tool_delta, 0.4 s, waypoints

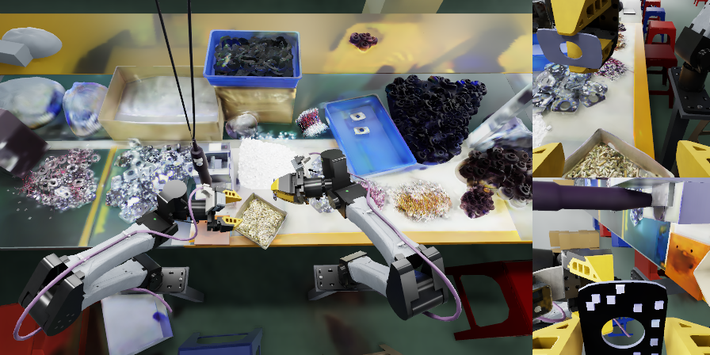R 38 744 342, -95 29 6, 30 95 4, 41. L -73 755 286, 98 18 8, 9 -3 -100, 58. Camera 952, 1 89 46, 100 -1 0

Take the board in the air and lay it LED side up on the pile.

R519560464455490504488 L465491510514459493483
